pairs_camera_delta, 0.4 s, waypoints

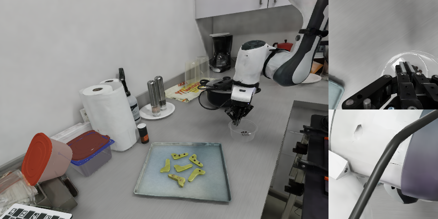R 320 59 743, 9 79 60, 95 -24 18, 5. Camera 488, -13 -88 -45

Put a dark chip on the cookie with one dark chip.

position x=-98 y=+24 z=-110 rotation rx=-4.4 ry=+0.5 rz=-1.9 grip=-5
